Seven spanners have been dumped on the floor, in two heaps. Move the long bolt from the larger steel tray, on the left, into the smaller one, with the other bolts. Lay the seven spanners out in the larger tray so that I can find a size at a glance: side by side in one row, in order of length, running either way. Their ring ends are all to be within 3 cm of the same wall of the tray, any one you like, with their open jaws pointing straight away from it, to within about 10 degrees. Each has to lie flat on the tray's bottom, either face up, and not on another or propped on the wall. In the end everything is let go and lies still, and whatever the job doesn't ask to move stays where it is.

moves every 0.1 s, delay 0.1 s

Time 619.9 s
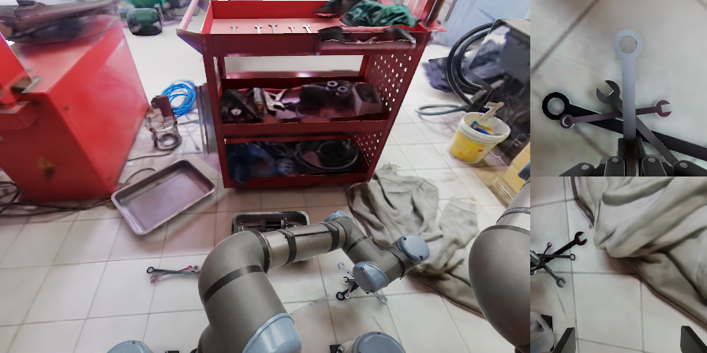C546 R671676341462593499592538503088 L588730343490599511567499574011

L464425507495484495490
L450427509493478493490
L456446507494481494490
L447450508494478493490
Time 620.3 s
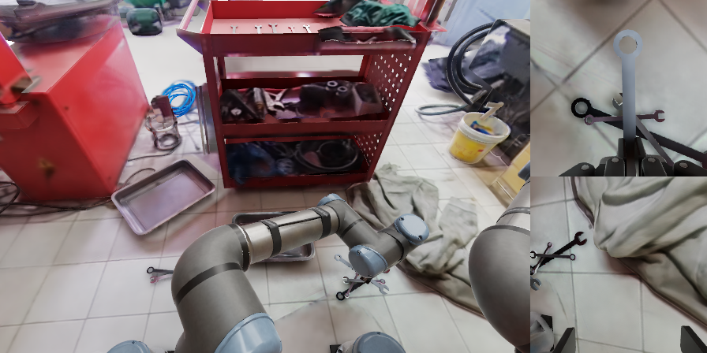C546 R671676341462593499592538503088 L579711344494600506557499582011

L441453509494476492490
L432450511495473494490
L425447512497469495490
L441459509498476497490
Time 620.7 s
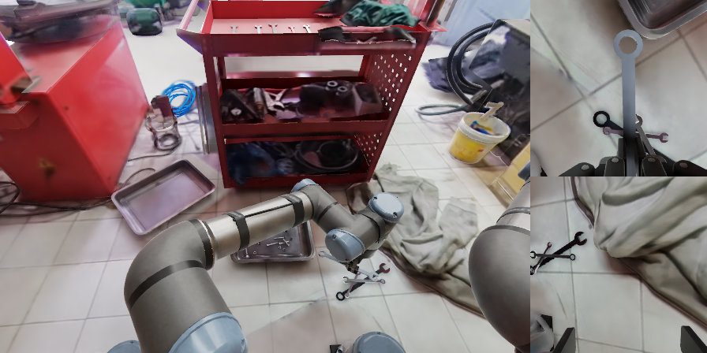C546 R671676341462593499592538503088 L565699346499600501539500592011

L439458510499483499490
L436457510500490499490
L429453512500495500490
L424449513
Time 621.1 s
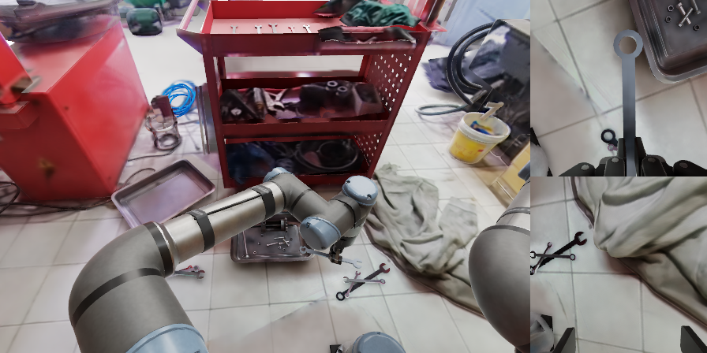C546 R671676341462593499592538503088 L552691348499600500526500596011

L440460510
L438459510
L436457510
L429453511
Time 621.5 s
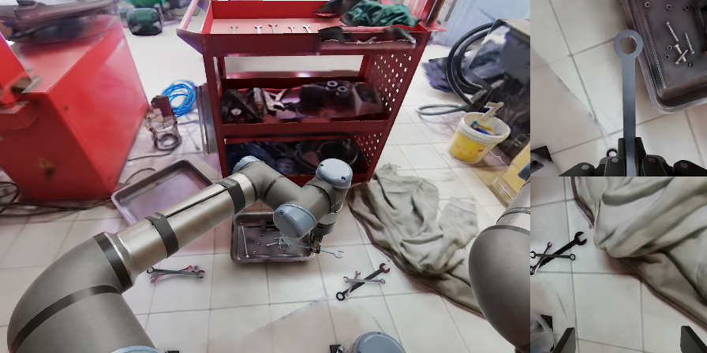C546 R671676341462593499592538503088 L534679350499600500525500597011

L423449512
L440460509
L438459509
L436458510
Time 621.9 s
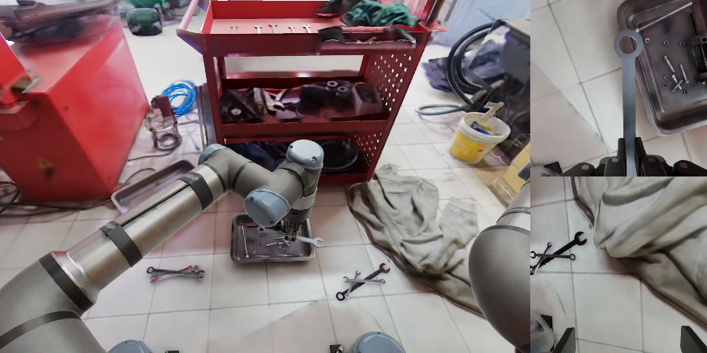C546 R671676341462593499592538503088 L519669352499600500525500597011

L449466508
L463475505
L479484503
L489491501
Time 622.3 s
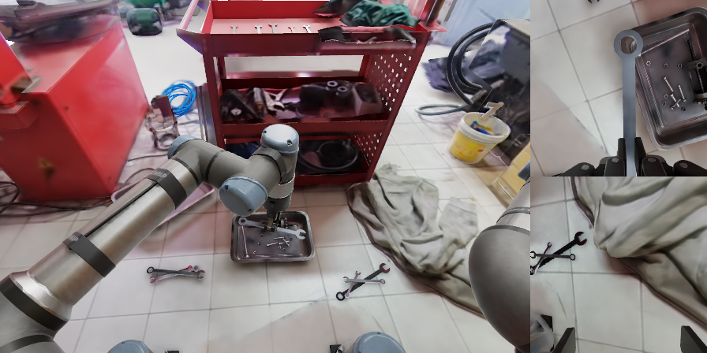C546 R671676341462593499592538503088 L506661354499600500525501597011

L495495501
L498497500
hold
hold
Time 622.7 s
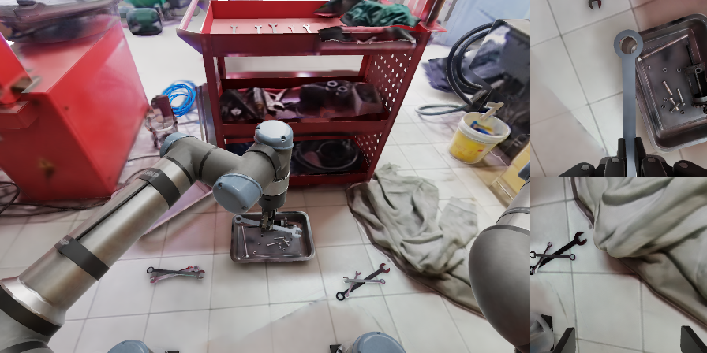C546 R671676341462593499592538503088 L504659354500600500525500597011

hold
hold
hold
hold
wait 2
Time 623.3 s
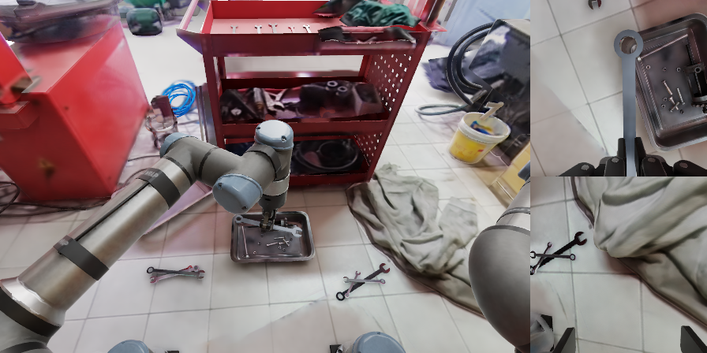C546 R671676341462593499592538503088 L505659354500600500525500597011

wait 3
L497502507500498500490
L490510527500494500490
L478522557500488499490
L460536591500481499490
L436552622500473499490
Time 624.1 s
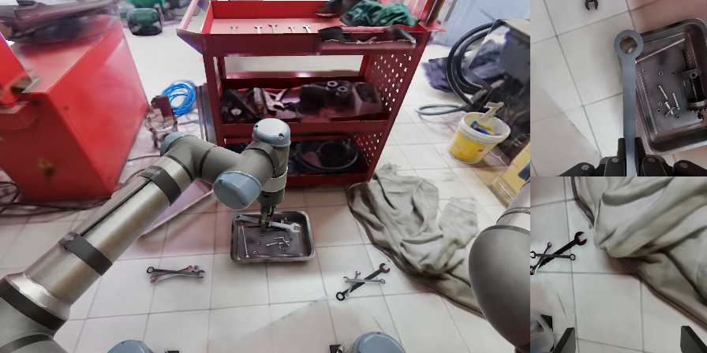C546 R671676341462593499592538503088 L503662360500600500521500598011

L443545603500478499490
L418556618500473499490
L434543586499480500490
L405557601499474499490
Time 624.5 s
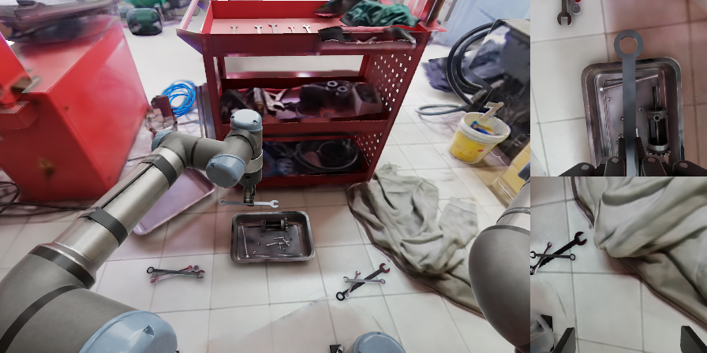C546 R671676341462593499592538503088 L485675389501600500498500600011

L424544575499480500490
L389559590500474499490
L412546567500480500490
L376562576500474499490
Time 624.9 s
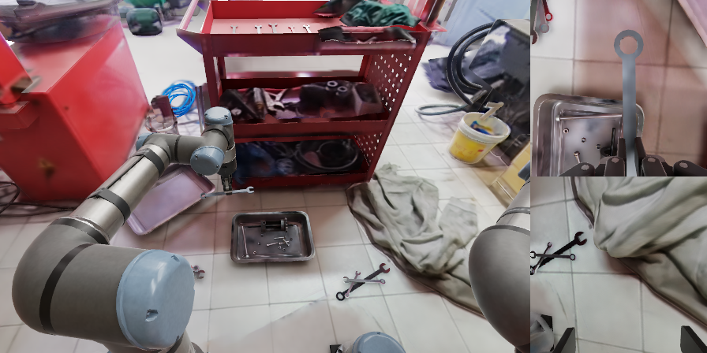C546 R671676341462593499592538503088 L466685407501600500481500598011

L402549555500480500490
L370563558500474499490
L399548541500480499490
L371560540500476499490
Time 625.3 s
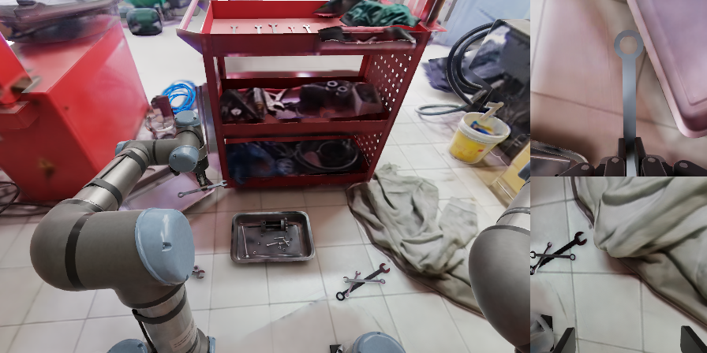C546 R671676341462593499592538503088 L435700423501600500460500592011

L401546527500482500490
L381555523500478500490
L410542515500484500490
L398547510500482500490
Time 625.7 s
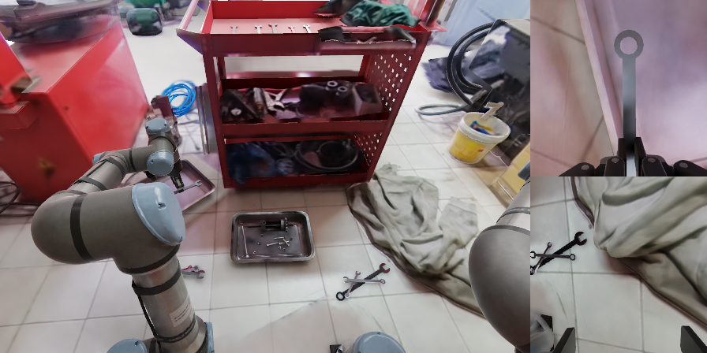C546 R671676341462593499592538503088 L408712429501600501445500584011

L401545505500483500490
L415539501500485500490
L438529499500489500490
L462518498500493500490
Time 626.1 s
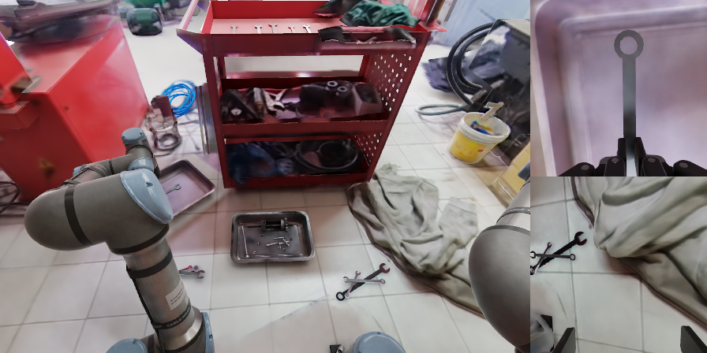C546 R671676341462593499592538503088 L389721430501600501436500577011

L480510498500496499490
L490505499
L496503499
L498501500
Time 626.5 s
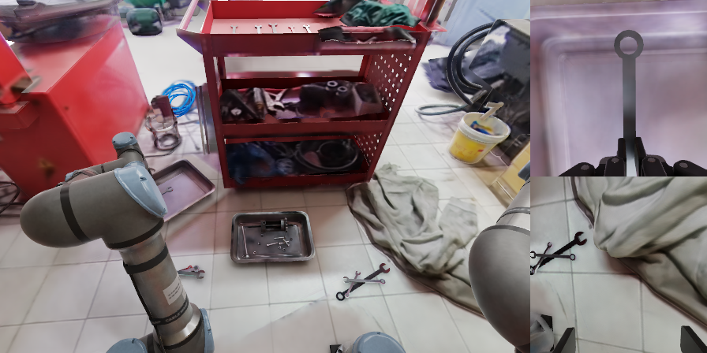C546 R671676341462593499592538503088 L382724429501600501432500574011

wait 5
L501504500
L501508500
L500513500
L501516500
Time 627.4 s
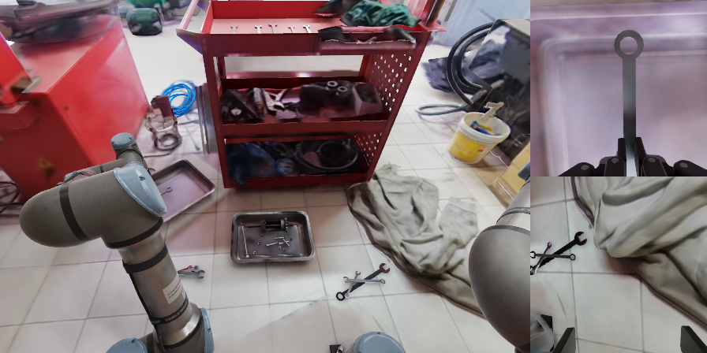C546 R671676341462593499592538503088 L381726429502600501432501573011

L501518499
L501519499
L500516499
L500514499
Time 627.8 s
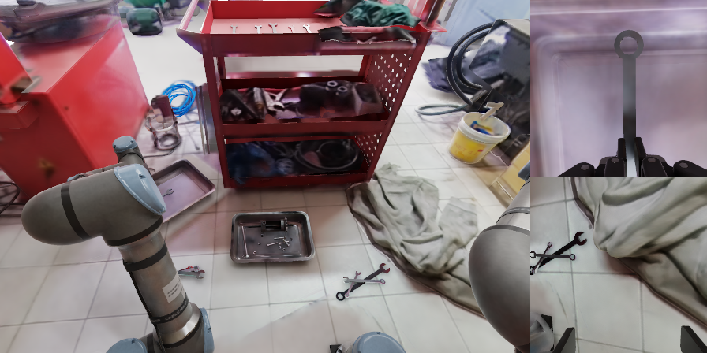C546 R671676341462593499592538503088 L382730429502600501432501573011

L500515499
L500516499
L500517499
L500517499
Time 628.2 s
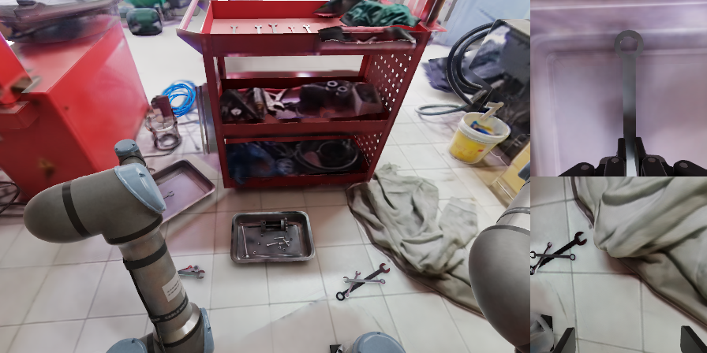C546 R671676341462593499592538503088 L382733429502600501432501573011

L500515499
L500514500
L500511500
L500510499
